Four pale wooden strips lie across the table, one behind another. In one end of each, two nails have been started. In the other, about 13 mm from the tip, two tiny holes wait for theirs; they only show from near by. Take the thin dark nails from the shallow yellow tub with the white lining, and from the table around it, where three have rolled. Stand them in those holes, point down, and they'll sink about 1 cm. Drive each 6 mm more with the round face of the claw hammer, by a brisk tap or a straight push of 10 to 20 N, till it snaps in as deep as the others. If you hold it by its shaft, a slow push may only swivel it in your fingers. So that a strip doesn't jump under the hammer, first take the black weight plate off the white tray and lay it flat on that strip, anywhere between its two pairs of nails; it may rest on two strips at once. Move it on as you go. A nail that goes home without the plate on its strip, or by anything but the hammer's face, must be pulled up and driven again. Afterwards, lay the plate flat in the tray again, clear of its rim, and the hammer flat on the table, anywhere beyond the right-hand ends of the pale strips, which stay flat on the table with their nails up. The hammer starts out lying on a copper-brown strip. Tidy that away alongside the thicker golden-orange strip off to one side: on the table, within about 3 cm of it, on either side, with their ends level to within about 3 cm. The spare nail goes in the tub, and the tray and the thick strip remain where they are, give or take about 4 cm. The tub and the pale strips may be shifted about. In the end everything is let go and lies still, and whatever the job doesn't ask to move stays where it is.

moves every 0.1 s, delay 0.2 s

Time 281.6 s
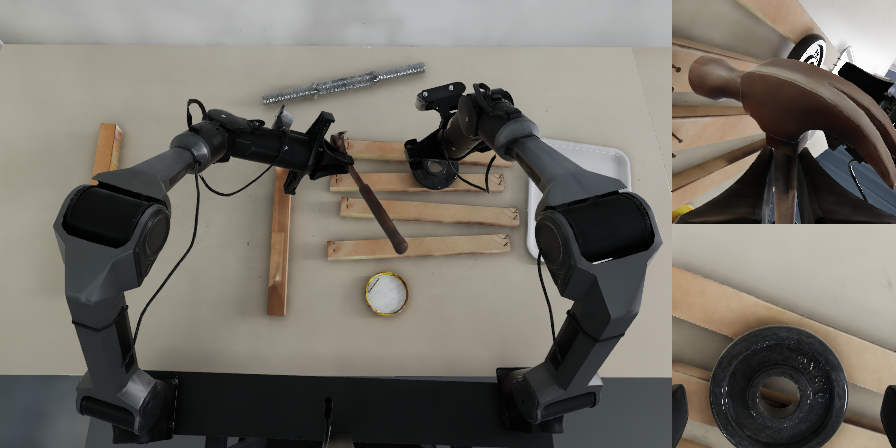C570 R549698357494597523596500529106 L506683348586551506544422545013

L509471526507500495490
L507466521508500495490
L507464518509500494490
L507465517510500494490
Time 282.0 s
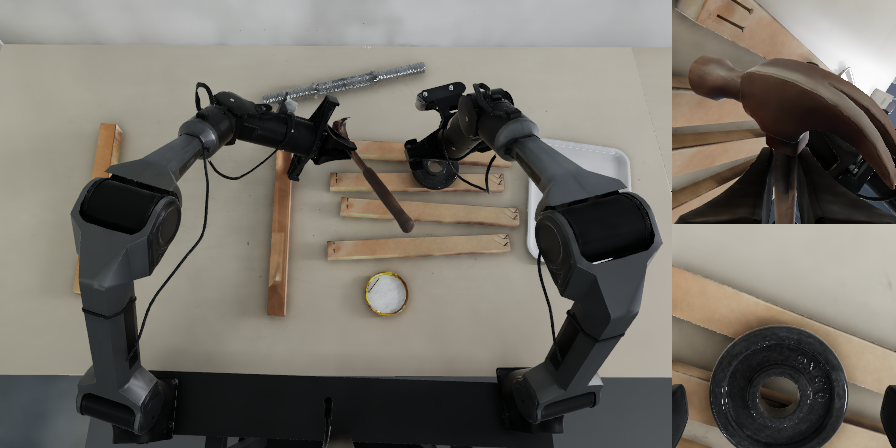C570 R549698357494597523596500529106 L507687354585553506544424549013

L507466517510500494490
L506467517510500494490
L506465518510500493490
L507464518511500493490
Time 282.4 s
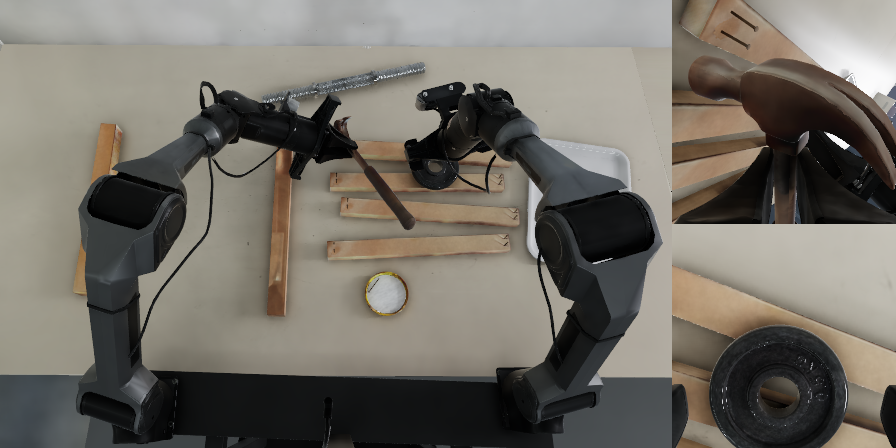C570 R549698357494597523596500529106 L507689355584554506544425549013

L506463518511500493490
L506460516511500493490
L506457515511500493490
L506456515511500493490
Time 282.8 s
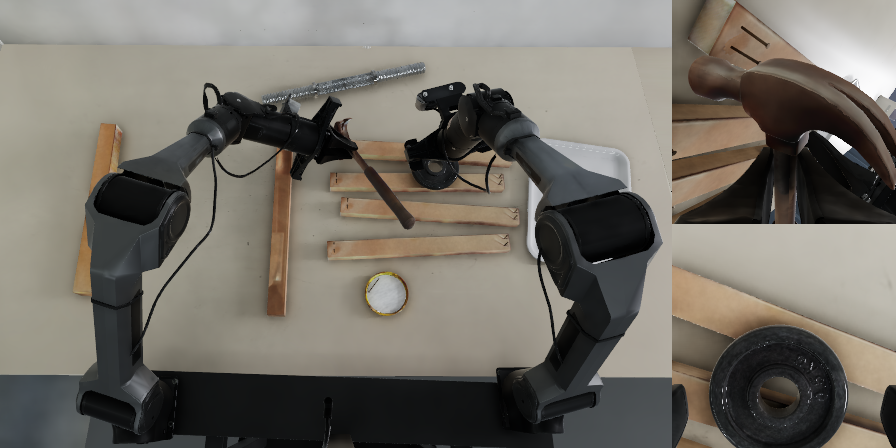C570 R549698357494597523596500529106 L507692356584554506544425549013

L506456515511500493490
L506456515511500493490
L505461512509500494490
L502471507506500495490
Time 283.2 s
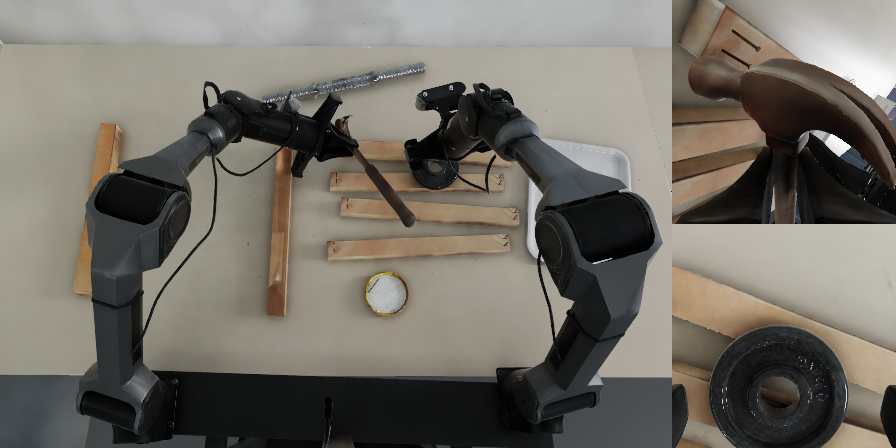C570 R549698357494597523596500529106 L508689358585552508543423547013

L500484502503501497490
L500496498
L499502498
L499503500
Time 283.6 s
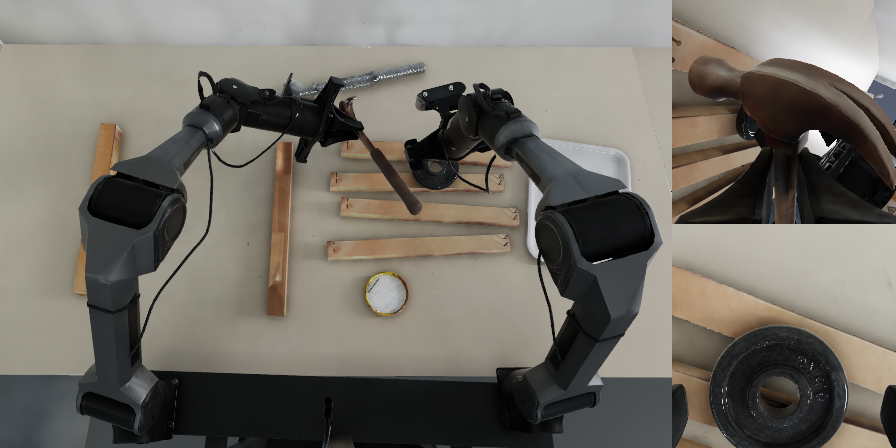C570 R549698357494597523596500529106 L510681360587547510540418541013

L498502500
L499502500
L499502500
L500502499
L500502499
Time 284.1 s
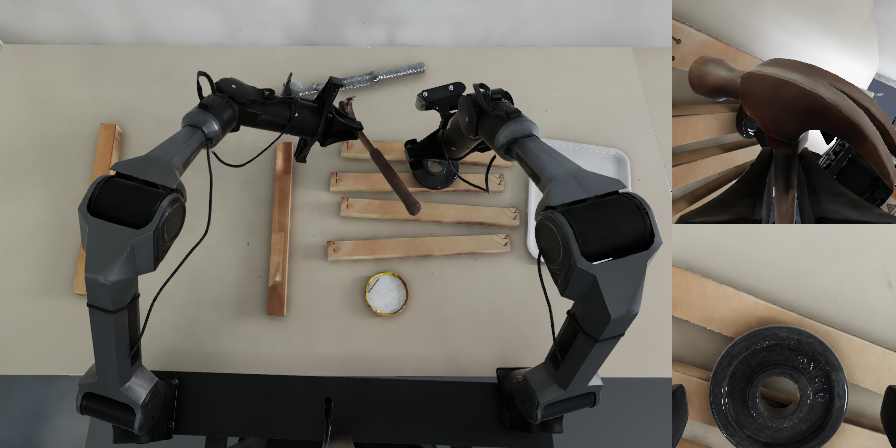C570 R549698357494597523596500529106 L509681360587547510539418542013

L500502500
L500502499
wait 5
L502503498
L504505496
L503508497
L502509499
L502509501
L502510501
L502511501500499501490
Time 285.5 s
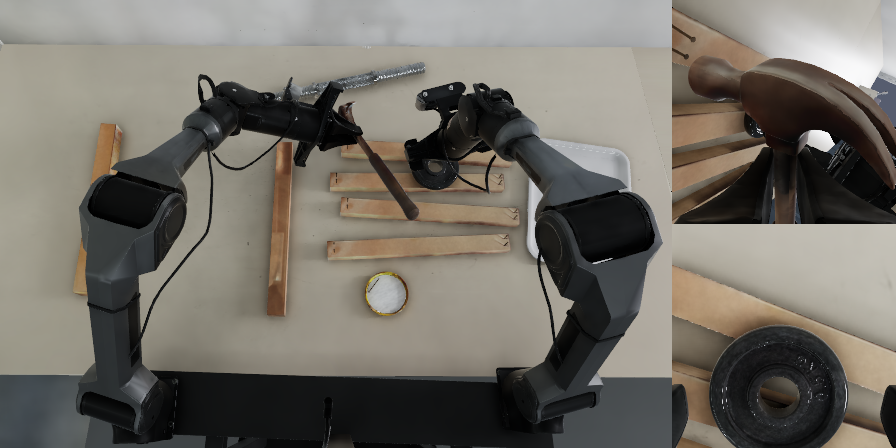C570 R549698357494597523596500529106 L509684359587548509540419542013

L501511501
L501510500499499501490
L500510499499499502490
L500510499
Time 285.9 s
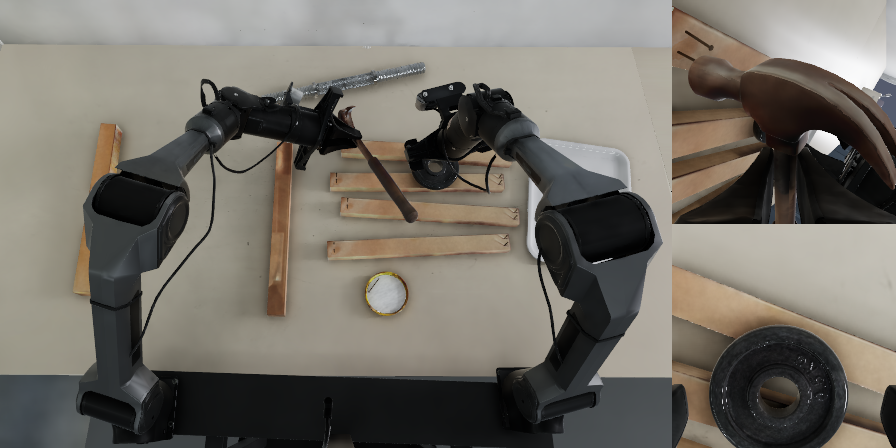C570 R549698357494597523596500529106 L509687359587549509541419542013

L500513499
L499513499498499502490
L500512499498498502490
L500512499498498502490
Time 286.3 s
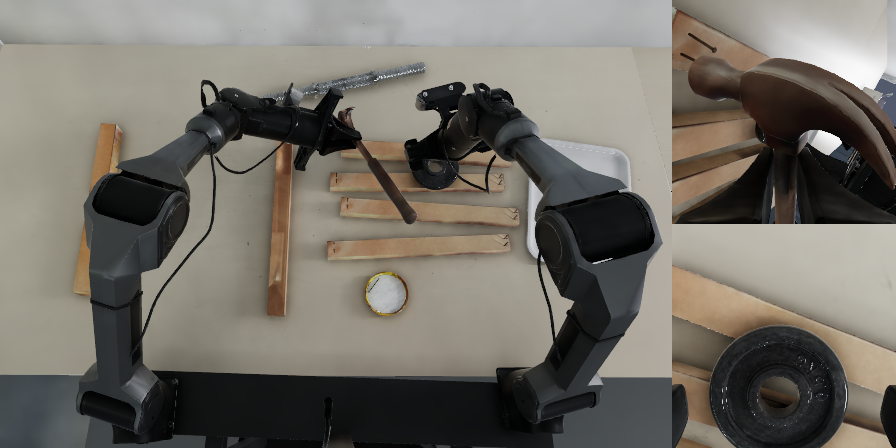C570 R549698357494597523596500529106 L509687359587549509541419541013

L499512499498498502490
L499512498498499502490
L500512498498499502490
L500512498498499502490
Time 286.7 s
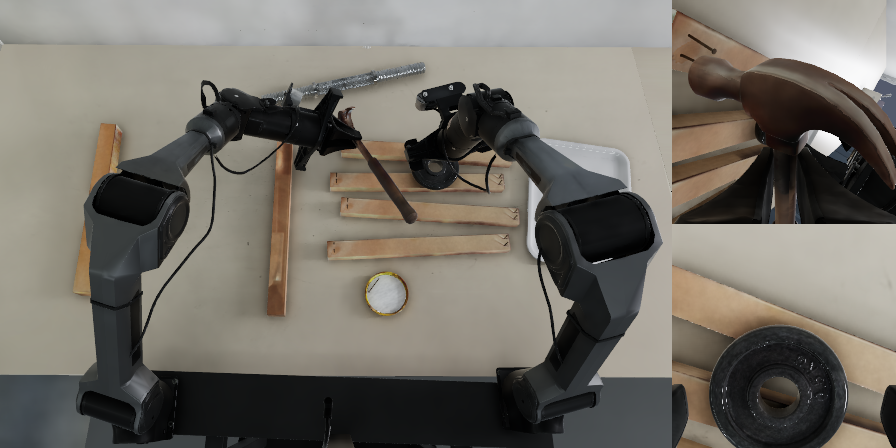C570 R549698357494597523596500529106 L509687359587548510541419541013

L499511498498499502490
L499510498498499502490
L499510498
L499509498
